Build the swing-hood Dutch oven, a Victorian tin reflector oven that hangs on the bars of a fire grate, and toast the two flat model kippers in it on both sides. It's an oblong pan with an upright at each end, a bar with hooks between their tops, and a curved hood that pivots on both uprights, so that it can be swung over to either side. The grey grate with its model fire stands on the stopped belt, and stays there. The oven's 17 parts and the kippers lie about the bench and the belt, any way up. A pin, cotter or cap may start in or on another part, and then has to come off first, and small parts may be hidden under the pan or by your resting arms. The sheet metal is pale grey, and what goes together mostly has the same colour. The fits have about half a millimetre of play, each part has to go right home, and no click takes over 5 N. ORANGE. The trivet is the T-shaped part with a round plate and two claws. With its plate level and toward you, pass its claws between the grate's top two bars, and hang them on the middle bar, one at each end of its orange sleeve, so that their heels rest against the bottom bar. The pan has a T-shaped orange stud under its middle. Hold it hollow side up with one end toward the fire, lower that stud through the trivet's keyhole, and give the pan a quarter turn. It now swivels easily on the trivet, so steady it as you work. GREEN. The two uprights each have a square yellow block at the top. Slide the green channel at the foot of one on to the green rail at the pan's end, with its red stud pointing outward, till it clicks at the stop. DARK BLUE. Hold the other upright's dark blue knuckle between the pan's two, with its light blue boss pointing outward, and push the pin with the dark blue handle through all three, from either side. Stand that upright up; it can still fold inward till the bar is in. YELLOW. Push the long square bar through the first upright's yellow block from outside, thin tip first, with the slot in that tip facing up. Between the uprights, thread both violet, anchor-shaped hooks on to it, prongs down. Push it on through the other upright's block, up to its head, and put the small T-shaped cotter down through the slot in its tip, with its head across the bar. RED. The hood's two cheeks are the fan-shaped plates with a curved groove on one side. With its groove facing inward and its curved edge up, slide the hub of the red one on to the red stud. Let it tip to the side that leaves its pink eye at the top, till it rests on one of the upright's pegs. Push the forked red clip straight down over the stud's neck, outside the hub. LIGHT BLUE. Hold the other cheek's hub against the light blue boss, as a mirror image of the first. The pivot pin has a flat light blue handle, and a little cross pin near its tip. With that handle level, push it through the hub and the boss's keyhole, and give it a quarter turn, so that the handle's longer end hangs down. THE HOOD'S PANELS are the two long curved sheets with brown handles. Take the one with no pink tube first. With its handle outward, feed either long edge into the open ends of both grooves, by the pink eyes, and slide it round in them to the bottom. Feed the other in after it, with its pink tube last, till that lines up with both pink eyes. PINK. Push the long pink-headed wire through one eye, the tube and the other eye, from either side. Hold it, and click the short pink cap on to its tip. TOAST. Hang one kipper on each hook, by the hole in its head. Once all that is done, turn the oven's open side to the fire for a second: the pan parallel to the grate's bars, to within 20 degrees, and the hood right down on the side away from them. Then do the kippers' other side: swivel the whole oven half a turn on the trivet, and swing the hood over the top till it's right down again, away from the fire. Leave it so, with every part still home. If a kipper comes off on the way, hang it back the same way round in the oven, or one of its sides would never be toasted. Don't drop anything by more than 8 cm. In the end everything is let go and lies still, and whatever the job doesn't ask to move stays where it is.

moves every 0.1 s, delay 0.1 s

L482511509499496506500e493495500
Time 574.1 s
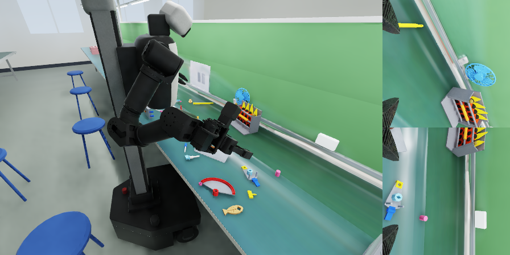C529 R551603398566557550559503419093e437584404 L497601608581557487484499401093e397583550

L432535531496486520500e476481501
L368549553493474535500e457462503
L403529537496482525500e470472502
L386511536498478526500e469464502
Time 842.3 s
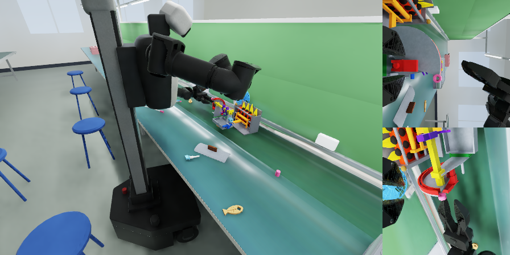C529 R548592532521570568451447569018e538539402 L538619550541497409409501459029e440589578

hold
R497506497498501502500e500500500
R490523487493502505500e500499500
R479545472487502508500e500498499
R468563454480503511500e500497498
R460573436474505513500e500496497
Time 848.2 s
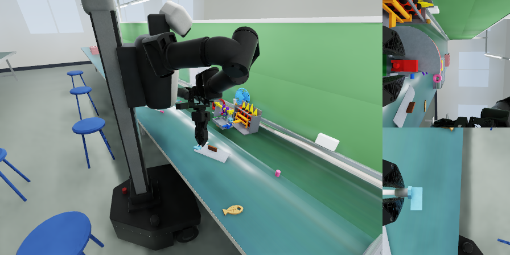C529 R512625429503593463442532575014e533515389 L538619550541497409409501459029e440589578

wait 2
R502503500501498500490e500500501
R506508500501492500490e503502504
R511515498501484500490e506504508
R514522495501477501490e508505512
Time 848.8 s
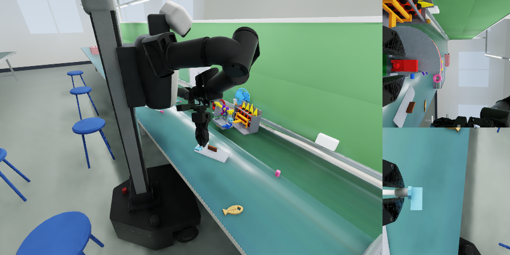C529 R514627429507593465435531570014e534515390 L538619550541497409409501459029e440589578

R516526489499473501490e509506514
R519527483497470502490e510508516
R520527477494468503490e510509517
R524524473491469502490e510510518
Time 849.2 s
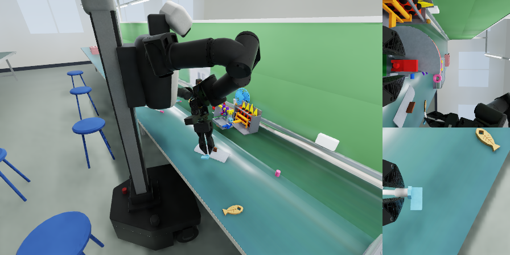C529 R522637425519593469412530536014e537518396 L538619550541497409409501459029e440589578

R524520471489472502490e508510517
R524515473489476502490e507509515
R520511479491482501490e505507511
R512506487495490500490e503504507
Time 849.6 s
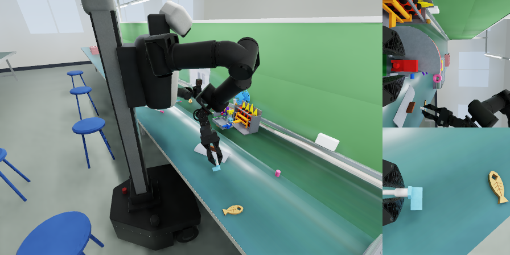C529 R532644414530589466405530495014e540521402 L538619550541497409409501459029e440589578

R503503493498496501490e501502502
R500501497
hold
hold
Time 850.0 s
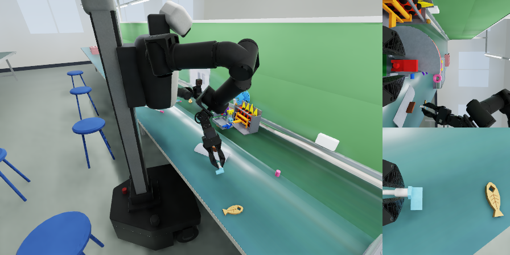C529 R534645412532588465405529488014e541522403 L538619550541497409409501459029e440589578

hold
R500503500
R500506500
R500508500
R499507500
R499506500
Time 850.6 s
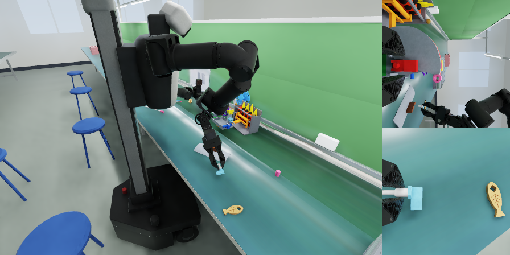C529 R535647411532588465405529488014e541523403 L538619550541497409409501459029e440589578

R499505500
R499505500499501500490
R499505500
R499506501
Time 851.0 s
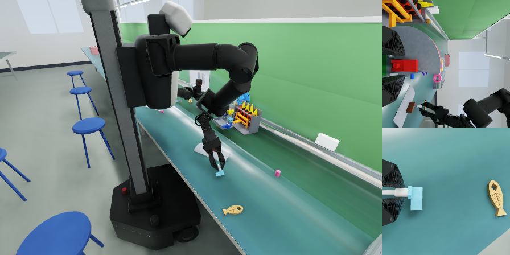C529 R534649411532588464405529488014e541525404 L538619550541497409409501459029e440589578

R499505500
R500504500
R500504500
R499505500
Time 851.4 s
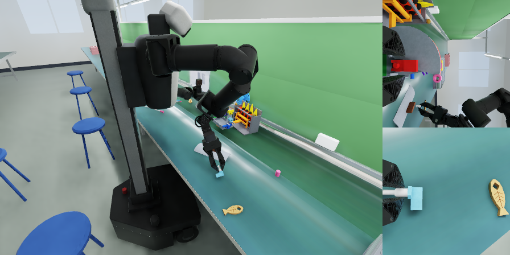C529 R535650411532588464405530488014e542526405 L538619550541497409409501459029e440589578

R499505500
R499505501
R499505501
R499505500
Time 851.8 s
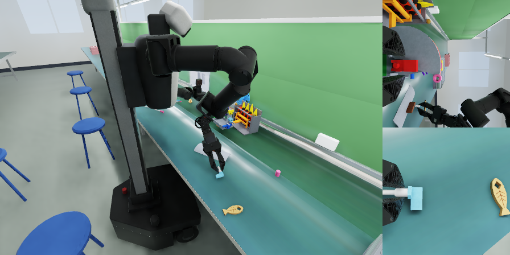C529 R535652411532588464405530488014e542527406 L538619550541497409409501459029e440589578

R499503500
hold
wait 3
R500500500500500500514
R500500500500500500508
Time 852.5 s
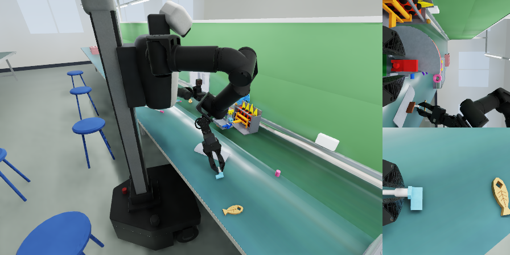C529 R535652411532588464405529488014e542528406 L538619550541497409409501459029e440589578

R498495502500500500505
R496489504
R496486506
R498486506
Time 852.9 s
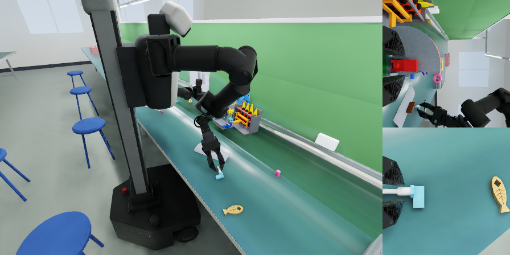C529 R533650412531588464405529489021e542527406 L538619550541497409409501459029e440589578

R497486506
R497486506
R499492504
R501497502
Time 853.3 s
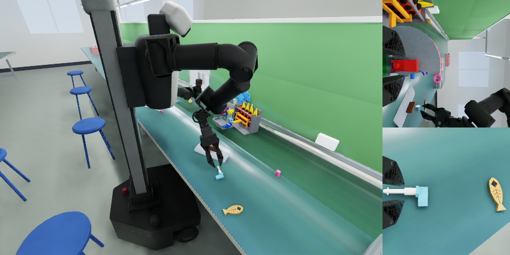C529 R531645414531588464405529489021e542524406 L538619550541497409409501459029e440589578

R501498501
R501498500
R501498500
hold
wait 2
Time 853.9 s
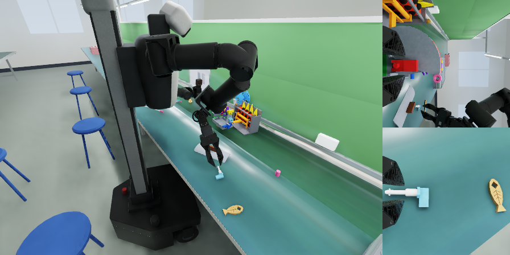C529 R532645415532588464405529488021e542523406 L538619550541497409409501459029e440589578

hold
R499500498500503500500e499500497
R496499491500511502500e495498486
R492498485501522503500e489496472
R489497484503532504500e482496460
R485496488506539505500e474496452
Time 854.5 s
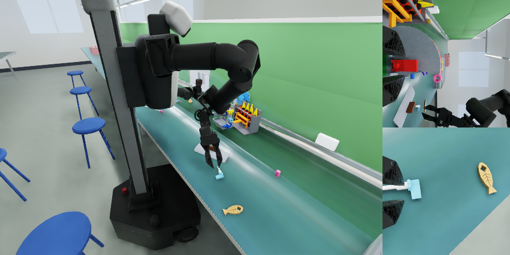C529 R528644410519589459404525510021e538523398 L538619550541497409409501459029e440589578

R484494496509544506500e466497448
R485492507513547507500e460499449
R491489518516547506500e455502452
R500486525518544505500e453504458
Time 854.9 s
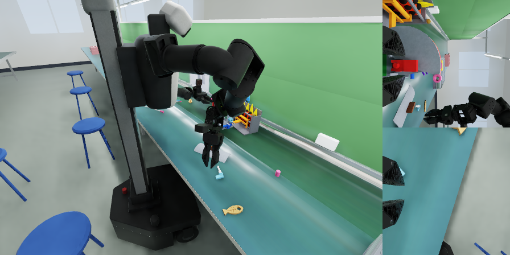C529 R519641410485595472428509568021e524522378 L538619550541497409409501459029e440589578

R507483527518540504500e455506465
R514482524517534503500e459507474
R515484519514526501500e468506482
R512490510508516500500e480504489
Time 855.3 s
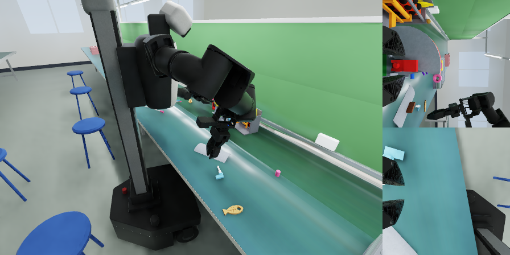C529 R521634421473596508473485595021e508524365 L538619550541497409409501459029e440589578

R506496504503506500500e492501496
R502499501
hold
hold
